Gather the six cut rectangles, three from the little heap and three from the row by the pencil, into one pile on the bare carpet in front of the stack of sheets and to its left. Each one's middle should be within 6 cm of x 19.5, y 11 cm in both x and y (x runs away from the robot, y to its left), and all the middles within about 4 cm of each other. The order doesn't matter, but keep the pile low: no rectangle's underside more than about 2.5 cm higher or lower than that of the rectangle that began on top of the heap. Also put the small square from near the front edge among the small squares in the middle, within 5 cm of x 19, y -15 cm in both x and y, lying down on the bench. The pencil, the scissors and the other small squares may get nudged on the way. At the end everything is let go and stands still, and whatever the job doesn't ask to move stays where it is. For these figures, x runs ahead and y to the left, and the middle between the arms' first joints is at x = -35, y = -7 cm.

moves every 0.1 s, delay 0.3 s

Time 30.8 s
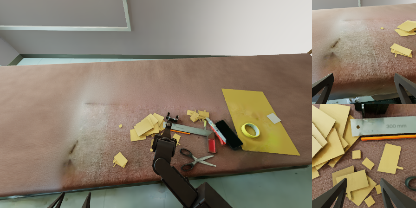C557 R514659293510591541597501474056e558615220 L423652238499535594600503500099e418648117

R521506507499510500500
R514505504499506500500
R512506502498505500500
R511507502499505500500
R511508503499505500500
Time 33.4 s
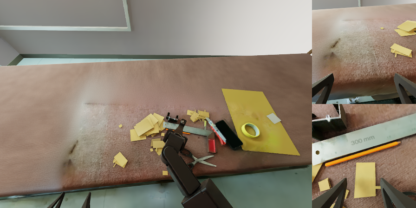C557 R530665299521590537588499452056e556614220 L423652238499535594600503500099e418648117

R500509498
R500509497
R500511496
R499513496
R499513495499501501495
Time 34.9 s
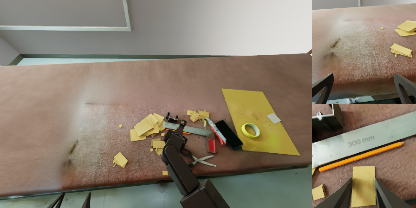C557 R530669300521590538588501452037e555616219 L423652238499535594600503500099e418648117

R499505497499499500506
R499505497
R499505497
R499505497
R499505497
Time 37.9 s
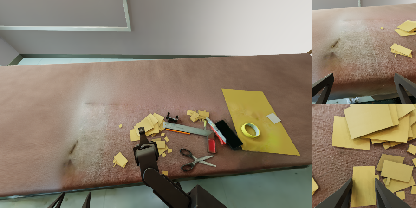C557 R487659283488592538596501528037e554614221 L423652238499535594600503500099e418648117

R470494493502487500500
R468496493502483500500
R478497497501489499500
R478499498501490499500
R476501498501487499500
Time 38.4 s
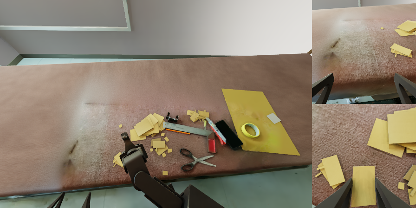C557 R470658277476591534583501555037e549612222 L423652238499535594600503500099e418648117

R478502498501489499500
R483503499502492499500
R489505501502494499500
R492505502501495499500
R493503502501496499500
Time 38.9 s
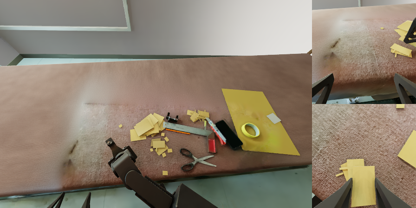C557 R459660273469591529571501570037e542610223 L423652238499535594600503500099e418648117

R496500503
R498500504
R499501504501499499500e497492504
R498503503e496492504
R500502505502499498500
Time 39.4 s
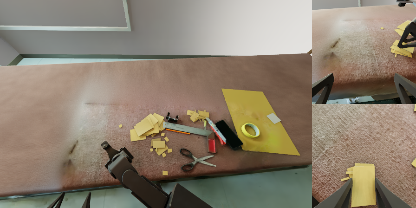C557 R456663273468591528567501574037e539610223 L423652238499535594600503500099e418648117

R500499506
R500499505
R500498505502499499514
R500497504502499499514
R501496504501500499510
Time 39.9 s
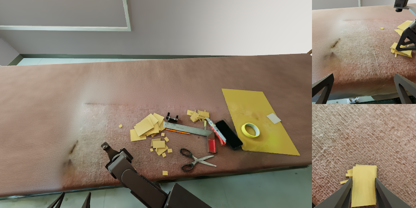C557 R455666272468591527566501575037e538609223 L423652238499535594600503500099e418648117

R501496505
R501496505
R500495505
R500495504
R500496503
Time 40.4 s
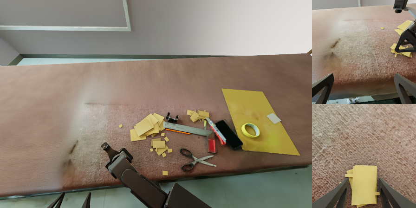C557 R455667272468591527566501575049e538609223 L423652238499535594600503500099e418648117

hold
hold
hold
R505493501500498500500
R510485503500496500500
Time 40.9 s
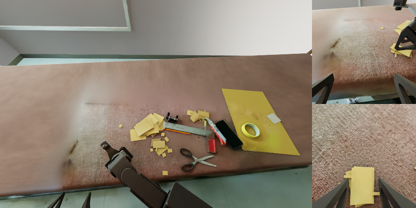C557 R455666273468591528566500575049e539608224 L423652238499535594600503500099e418648117

R522481508501493501507
R533481512501490501507
R532487512501492501500
R531489512501492501500
R529490508500488502500
R533489512500488502500
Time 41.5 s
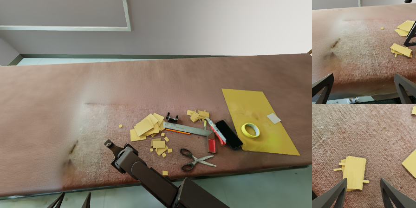C557 R465661276466591522556500583055e548604226 L423652238499535594600503500099e418648117

R542493517500490500500
R545498519500491499500
R544501518500492499500
R544504517499491499500
R544506516499490499500
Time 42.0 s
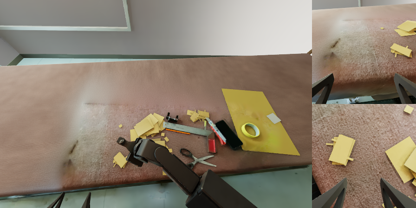C557 R478657279459590512532503595055e558597228 L423652238499535594600503500099e418648117

R545506518499493499500e504488503
R534505514500498497500
R529507513500499498500
R523506508500494500500
R527506513500497498500
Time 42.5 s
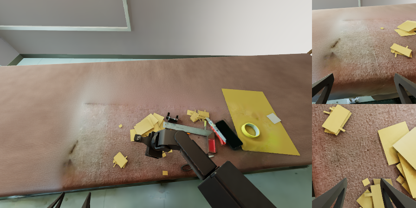C557 R493658284457590502514504599055e561591230 L423652238499535594600503500099e418648117

R521505510500497498500
R515505506500497498500
R512507505
R510507504500499498500
R508508502500498498500
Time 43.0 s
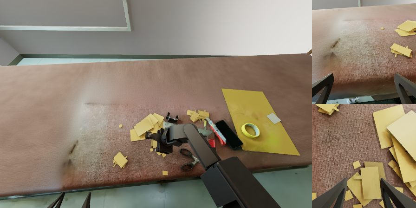C557 R503660287456590498506505600055e559587232 L423652238499535594600503500099e418648117

R508507503
R508506503500498498500
R509506502
R507503504501501497500e492497501
R504501502
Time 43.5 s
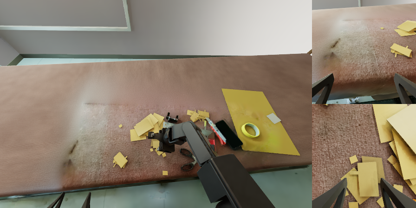C557 R506663288455589496501505600055e552584233 L423652238499535594600503500099e418648117

R507502499
R505501499
R502500499
hold
hold
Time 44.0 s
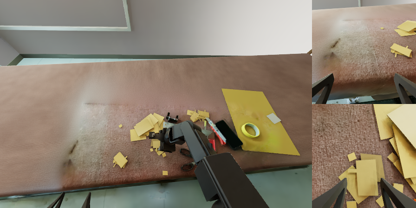C557 R507664289457590497503505600055e548583233 L423652238499535594600503500099e418648117

hold
hold
hold
hold
hold
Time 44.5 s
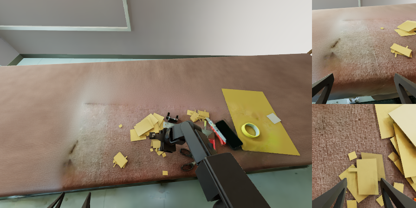C557 R507664289457590497502505600055e549583233 L423652238499535594600503500099e418648117

hold
R504503502
R507506503
R510506505500503498500
R505504505500503498500
R505505504
R505506503
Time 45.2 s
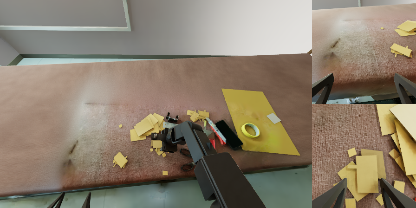C557 R508666289456590496501504600055e546583233 L423652238499535594600503500099e418648117

R502506501
R502508501
R502508501
R501508498500501499500
R500508497
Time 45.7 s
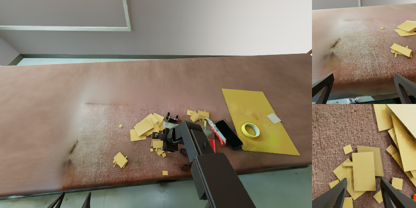C557 R510667290457590498503503600055e541583233 L423652238499535594600503500099e418648117

R499508496
R499507496
R499506496
R499506497
R498506497
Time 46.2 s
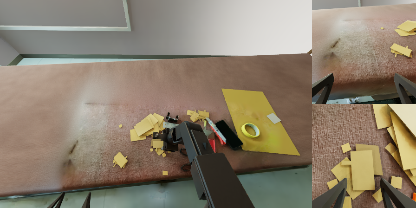C557 R510668291457590499503503600055e540583233 L423652238499535594600503500099e418648117

R498505497
R499502498
hold
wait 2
R501501500500500500495
R501501499500500500495
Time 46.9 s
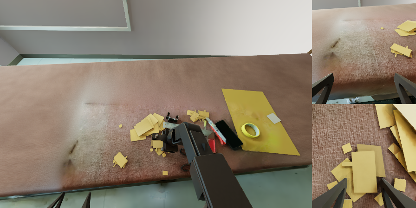C557 R510669290457590499503503600055e540584233 L423652238499535594600503500099e418648117

R501501499500500500492
R500501500500500500492
R500501500500500500492
R500501500500500500492
R499501500500500501492
R500501501500500501492
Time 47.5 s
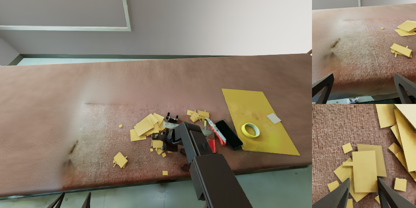C557 R510669290458591498503504600043e540584233 L423652238499535594600503500099e418648117

R501501500500500500492
R502502500500500499492
R502501500500500500495
R501501500500500500495
R502501500500500499506
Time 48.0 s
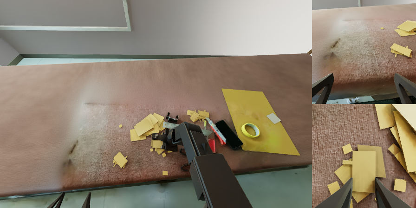C557 R510668290457590498503503600036e540584233 L423652238499535594600503500099e418648117

R502501500
hold
hold
hold
R501495499
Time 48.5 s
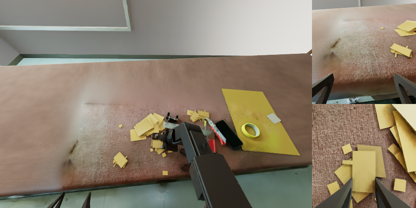C557 R510668290457590499503503600036e542584233 L423652238499535594600503500099e418648117

R501489498
R497487491
R494482489502502503500e591512493
R495475473500500505500e596518485
R477467465500501507500
R462460463502502507500
R454457460502502506500
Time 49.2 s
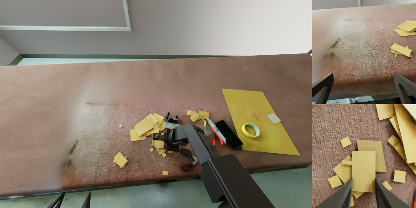C557 R515668288463593500509504600036e557586231 L423652238499535594600503500099e418648117

R465466467501499506500
R466473472501501505500
R464477481501508503500
R455477478501507504500
R466480482501502505500
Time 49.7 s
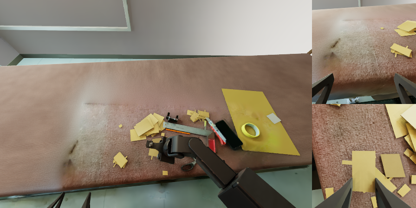C557 R504659277462592505519502598036e576593226 L423652238499535594600503500099e418648117

R463483486501503505500e491513498
R460485491502509503500e484516499
R452487487502508504500
R449489486502507504500
R453491493502509503500
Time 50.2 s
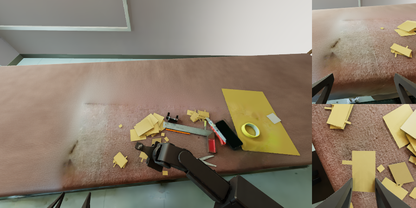C557 R492656273464592514539501592036e573598225 L423652238499535594600503500099e418648117

R457492494501509503500
R457497496502509503500
R463502499501509502500
R469505499500508501500
R482502502501506501500
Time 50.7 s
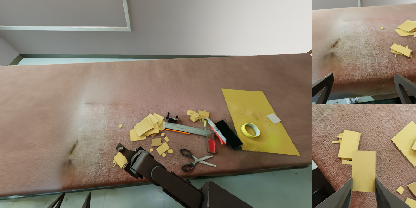C557 R472656269466591523555500584036e560605225 L423652238499535594600503500099e418648117

R488504503500504501500
R490506504501503501500
R491508504501504500500
R490505500
R492501500
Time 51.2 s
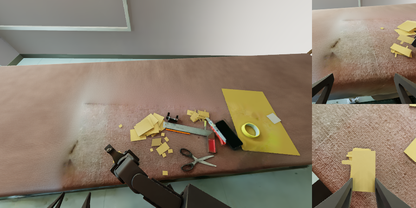C557 R463660269467591527564500577036e549608224 L423652238499535594600503500099e418648117

R496500503
R498501503500501501500
R497503502
R495503500
R496501501
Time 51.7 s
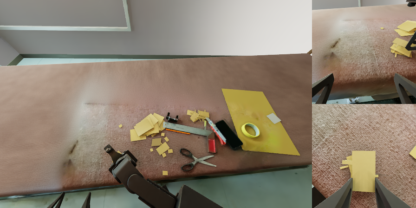C557 R461663269468591527566500576036e546610223 L423652238499535594600503500099e418648117

R497500501
R497498502501500500514
R497497501501500500514
R496496500501499501510
R497495501
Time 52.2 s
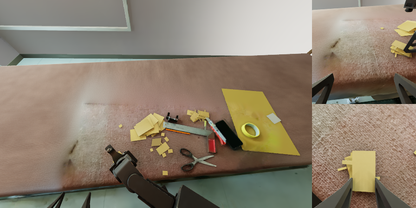C557 R460666269469591527566501575038e545611223 L423652238499535594600503500099e418648117

R498495501
R498495502
R498495502
R498495502
R498496501
R499496501
R499497501
R499498501
R499498501
R499498501
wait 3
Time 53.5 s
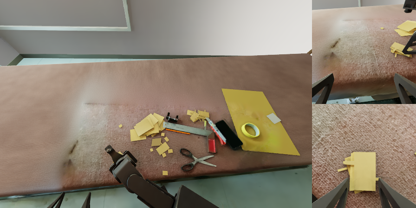C557 R460666269468591527566500575048e545611223 L423652238499535594600503500099e418648117

hold
R504492502500503500500
R509484505500506500500
R518479510501511500519
R527480516501517500519
R535488518501519499510
R535493517501519500500
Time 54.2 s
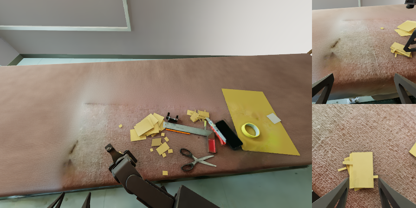C557 R462661271471591530572500569057e546610223 L423652238499535594600503500099e418648117

R533496515501518500500
R533499514500519499500
R534502514500519499500
R535504515500519499500
R538508516499520499500
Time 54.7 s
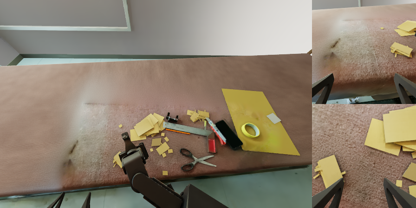C557 R478657280485591539592498540066e550610223 L423652238499535594600503500099e418648117

R539512516499520498500
R529512511499514498500
R524514507498511498500
R523514507499511499500
R524514507499511499500
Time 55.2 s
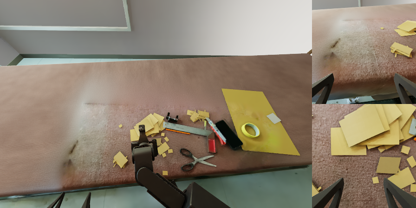C557 R490657287497590543599498512066e551610223 L423652238499535594600503500099e418648117

R520514504498510499500
R514513502498507499500
R510513500499505499500
R507513499499504499500
R508515498498504499500
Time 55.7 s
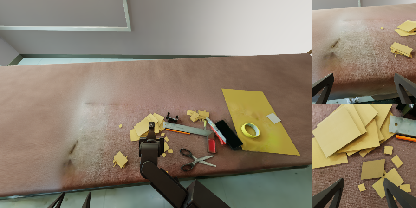C557 R498659291503590543600498498066e552610223 L423652238499535594600503500099e418648117

R509516499498504499500
R509515499498504499500
R508515498498504499500
R505513497498503500500
R504511496
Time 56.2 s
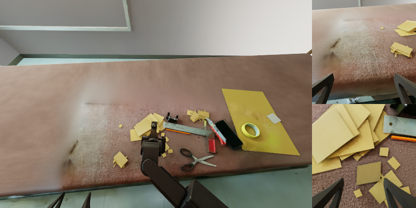C557 R500661293506590543600497492066e550611223 L423652238499535594600503500099e418648117

R504509496
R504509496
R503509496
R503509496
R503507496
R501504498
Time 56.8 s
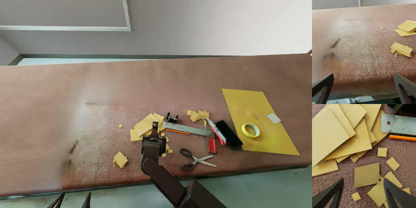C557 R501663293507590543599497490066e550612222 L423652238499535594600503500099e418648117

hold
hold
hold
hold
R501502500
